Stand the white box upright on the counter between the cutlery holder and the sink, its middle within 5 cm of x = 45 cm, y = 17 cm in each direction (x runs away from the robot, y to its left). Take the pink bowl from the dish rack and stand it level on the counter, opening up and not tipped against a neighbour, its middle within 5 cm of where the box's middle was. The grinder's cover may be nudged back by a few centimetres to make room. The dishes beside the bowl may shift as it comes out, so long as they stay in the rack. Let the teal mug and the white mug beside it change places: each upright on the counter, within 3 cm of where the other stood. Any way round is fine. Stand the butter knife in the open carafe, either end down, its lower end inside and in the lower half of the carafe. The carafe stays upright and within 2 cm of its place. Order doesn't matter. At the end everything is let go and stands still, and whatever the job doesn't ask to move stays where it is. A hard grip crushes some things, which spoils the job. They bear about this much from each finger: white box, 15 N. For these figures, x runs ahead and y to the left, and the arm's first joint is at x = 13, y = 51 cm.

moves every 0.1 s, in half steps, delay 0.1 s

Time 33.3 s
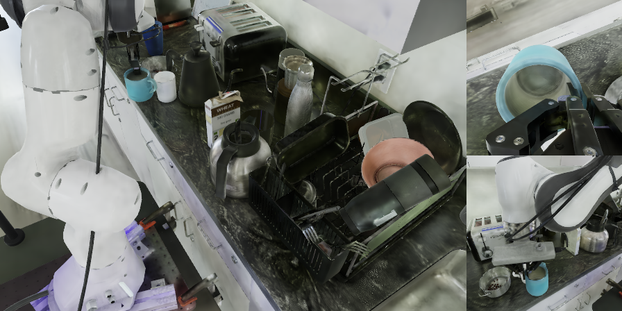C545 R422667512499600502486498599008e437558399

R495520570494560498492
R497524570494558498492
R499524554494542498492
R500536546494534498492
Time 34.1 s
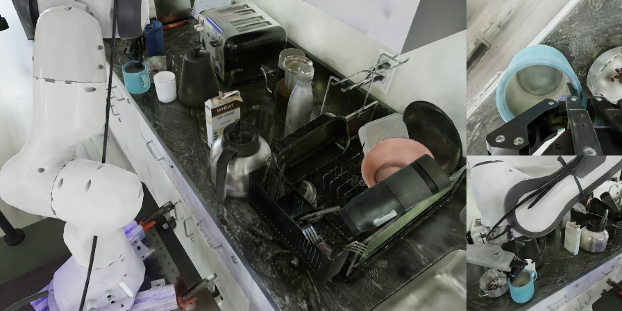C545 R421669525498600502526499596008e436566409

R500536516494512496492
R500536512494508496492
R500538508494506496492
R500540508496506496492
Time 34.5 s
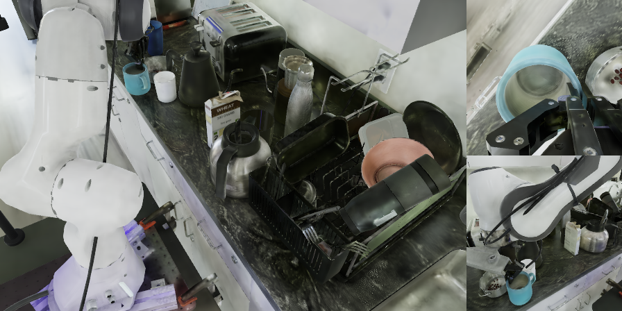C545 R421672526498600501530499595008e436568411

R500538508496506494492
R500532508496506494492
R500528510498506494492
R500524512498504494492
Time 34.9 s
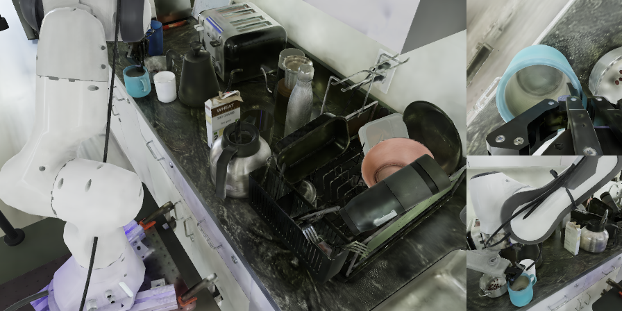C545 R421674526498600500530500595008e436569412

R500524512498504494492
R500524512498504496532
R500522510498504496532
R502516508498502496532
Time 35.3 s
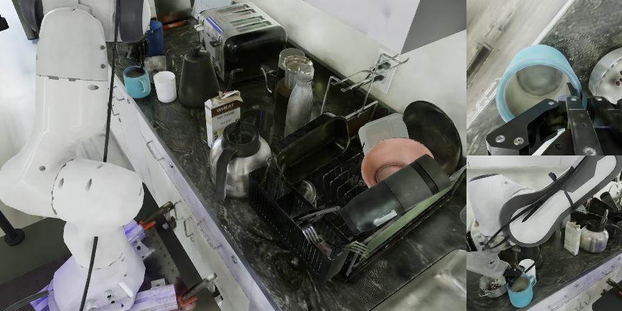C545 R421675526498600500531500595013e435570413

R504510504498502496522
R506506500498500496510
R506502496
R504500494
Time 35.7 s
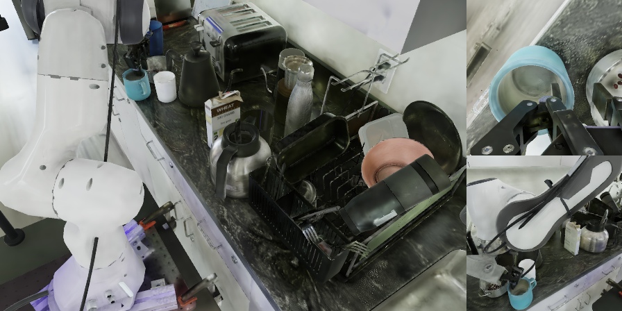C545 R421677528500600500532500595040e435572414

R502498494
R500498496
R500498496
hold
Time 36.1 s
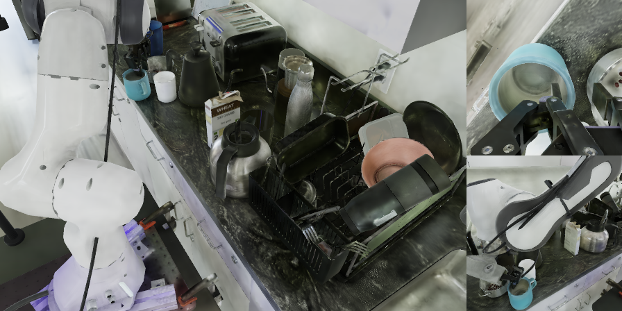C545 R421677528500600499532501595040e435572414

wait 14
R500474498
R500452498
R504412494
R506380494502498502500
R516360484502494502520
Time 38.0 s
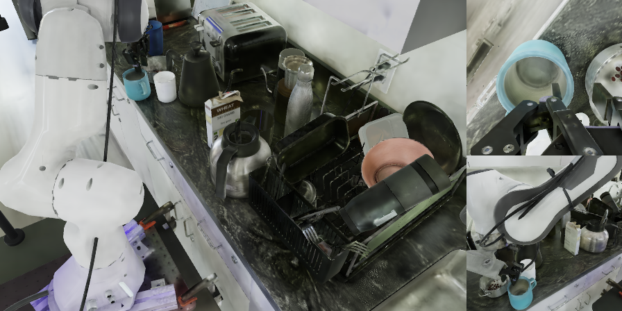C545 R422670527502600499532500595040e434569412

R522354474500490504520
R540366456500484506520
R553380444500478510508
R561414437500476510500
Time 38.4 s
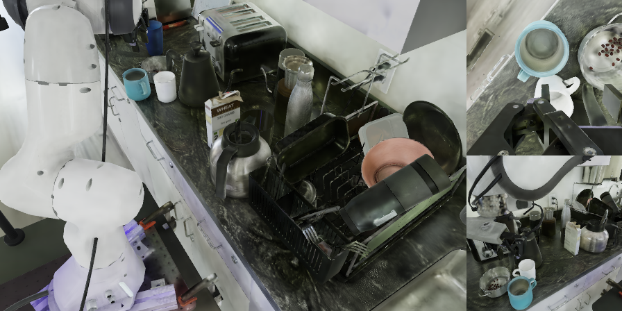C545 R427648523504600500528499596060e434562404

R561442431498474510500
R557462427498474508500
R533482446500482508500
R533490444500480510500
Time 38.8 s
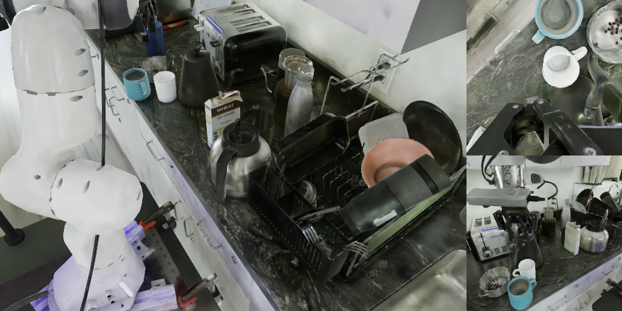C545 R438637514504600499517500598060e436555395

R537494442500478510500
R551494436502474510500
R538496452504482508500
R542496450504482508500
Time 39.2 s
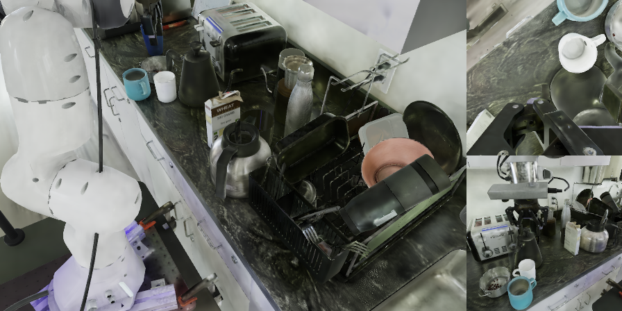C545 R445636506503600497508503600060e436552389

R544498448506480508500
R553500442506474508500
R542500458508480508500
R546500454508480508500
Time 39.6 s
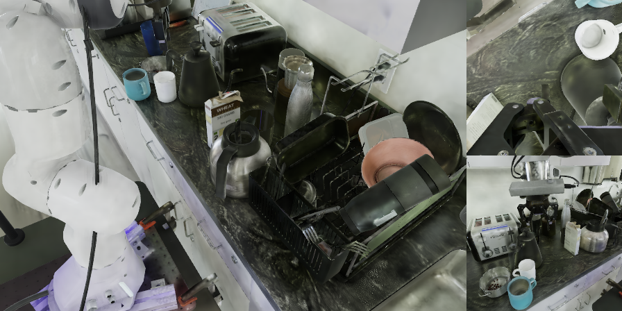C545 R452635497503600496498504600060e436549382

R548500452508480508500
R557500445508476508500
R542498458508482508500
R544498456508480508500
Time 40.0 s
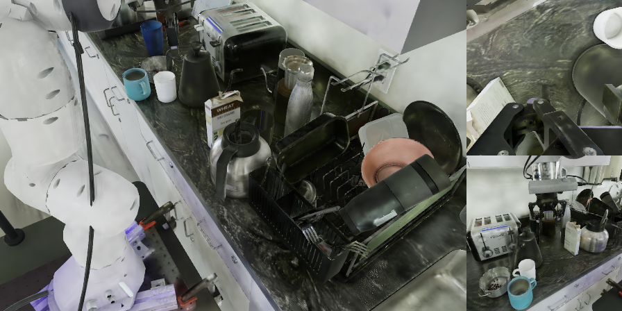C545 R461636489503600496488505599060e435547376

R546496454508478506500
R554498449510476506500
R542498462510482508500
R544496458510482508500
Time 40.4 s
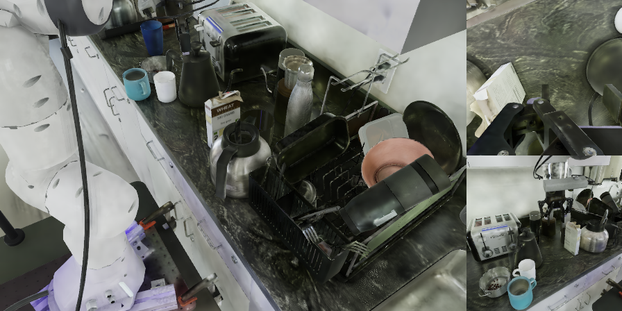C545 R469636481503600495479505598060e435545371

R548496456510480506500
R556496451510476506500
R542496464510482506500
R544496462510480506500
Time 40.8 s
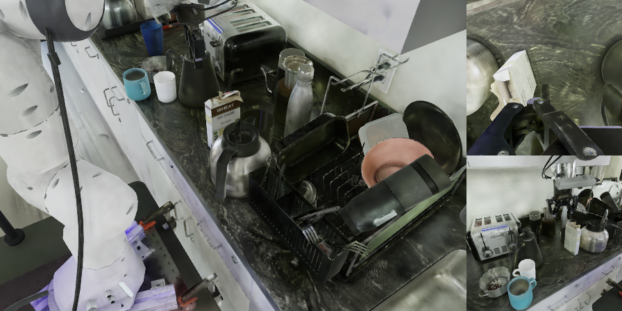C545 R477636473503600495470505595060e434544366

R548496458510478506500
R556496453510476506500
R544496464510482506500
R544498466512482506500
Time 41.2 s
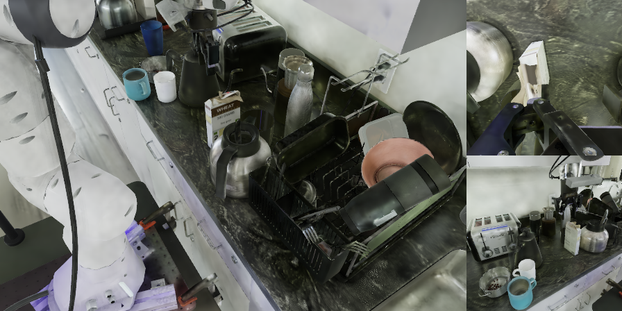C545 R485636465502600495460506592060e433544362

R538500472512482506500
R536502474512482504500
R534500476512486504500
R530500482510488504500
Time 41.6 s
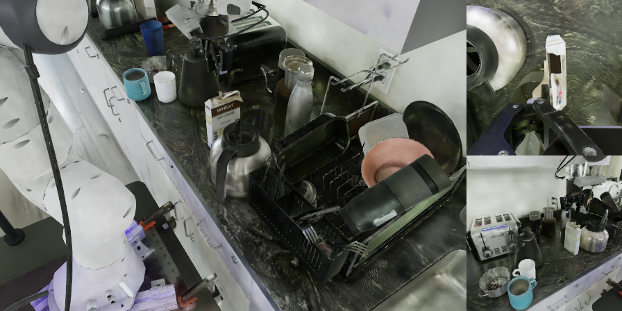C545 R491637458502600495453505588060e433543359

R520504492510490504500
R512510502510492504500
R506514508510494502500
R504516510510496502500
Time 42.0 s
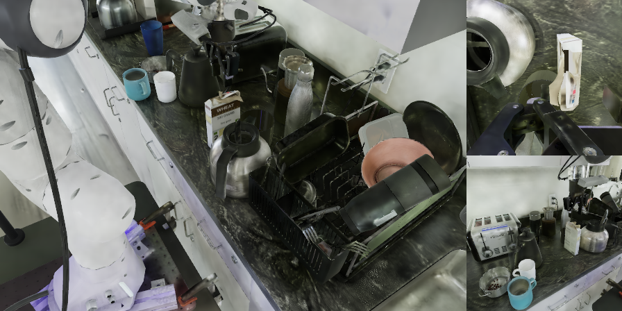C545 R494638455501600495450505587060e433543358

R506516510510496502500
R508516510510496502500
R508514512510496502500
R508508512510496502500
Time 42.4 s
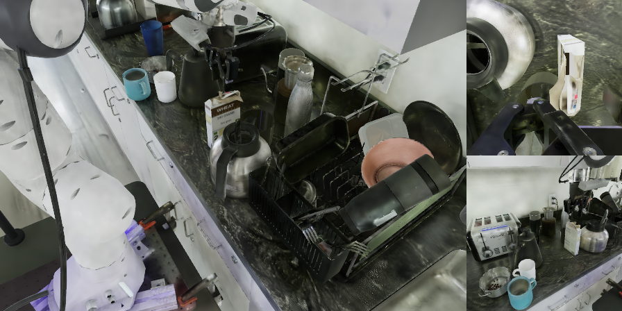C545 R494641454501600495450505586060e433543358

R510502512510498504500
R510498514510498504500
R510496514510498504500
R508496516510498502500
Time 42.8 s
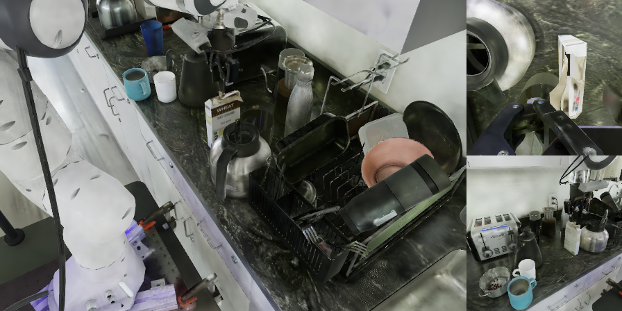C545 R494642454501600496450504586060e433543358

R506498512508498502500
R502500508506498502500
R500500504
hold
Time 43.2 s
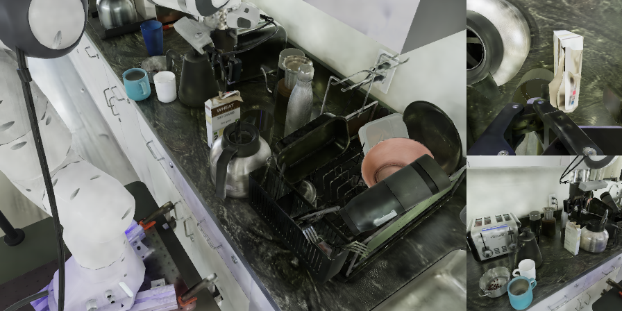C545 R495641456500600500449501586060e433543358

hold
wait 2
R498522500
R500542500
R500560498
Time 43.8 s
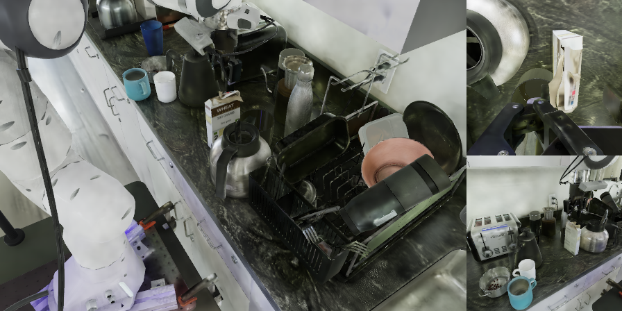C545 R495642456500600500449500586060e433543358

R500572500
R502572502
R504570506
R506564508
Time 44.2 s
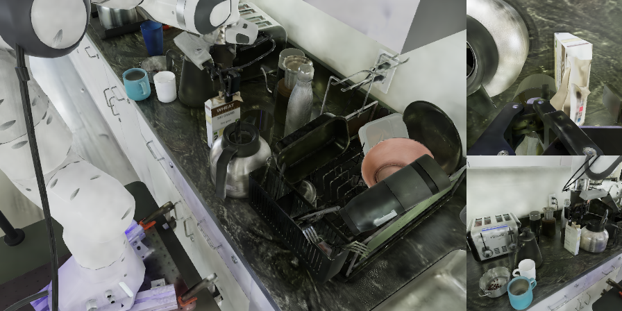C545 R494651455501600501449499586060e434543359

R506560510
R506544510498500502467
R506528510498500502467
R506516508498500502468
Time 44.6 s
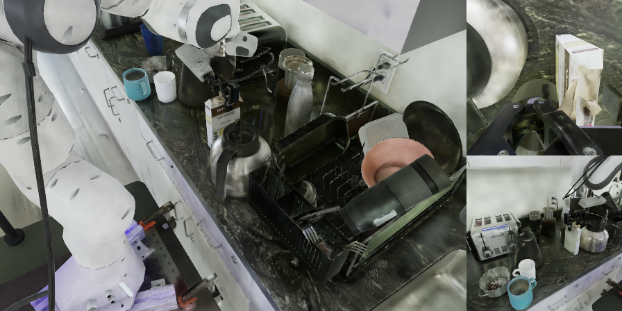C545 R494658455500600501449500586052e435544362

R506510508498498500482
R504508508
R504508508
R504508508
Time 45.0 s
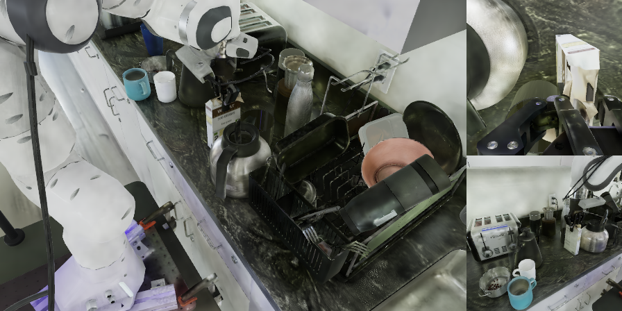C545 R494659455500600501449500586027e436544362

R504508508
R504508508
R504508508
R502508504
R502506500
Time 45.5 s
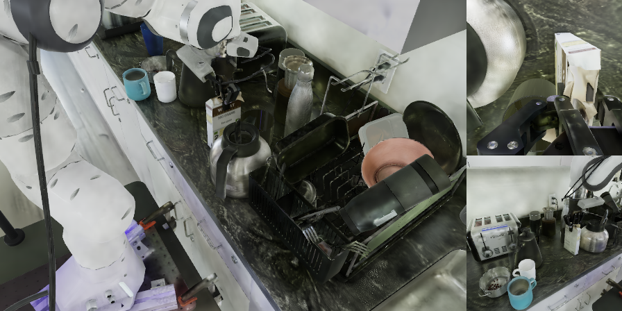C545 R495659456500600501448499585027e436544363

R502488498
R502468496
R502450494
R500434494
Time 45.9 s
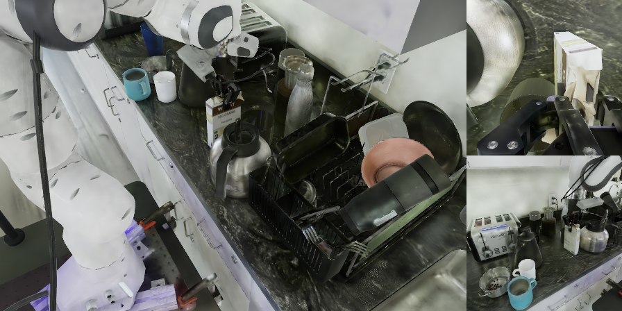C545 R495659457500600500448500585027e437544364

R500438492
R498448488
R494460484
R492468482
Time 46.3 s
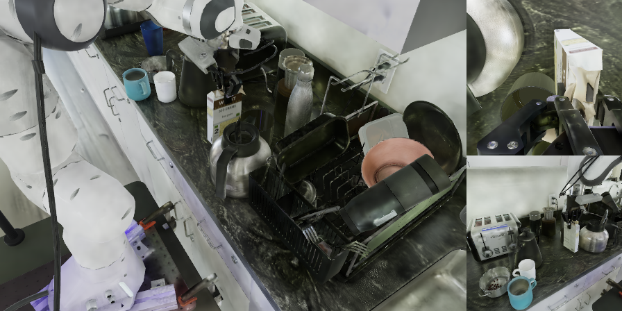C545 R496655458500600500448500585027e437544364

R492470482
R492468482
R494470482
R494474486
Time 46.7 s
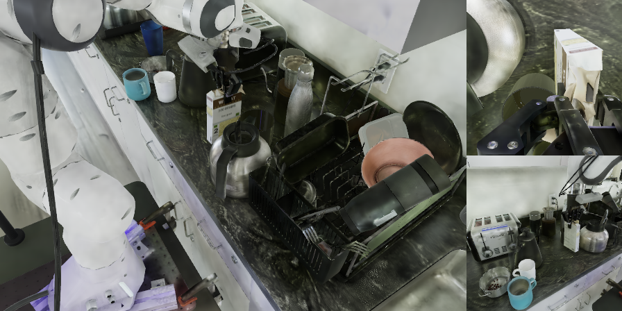C545 R495654457499600500448500585027e436544363

R496484488
R498496492
R498506494
R500512496
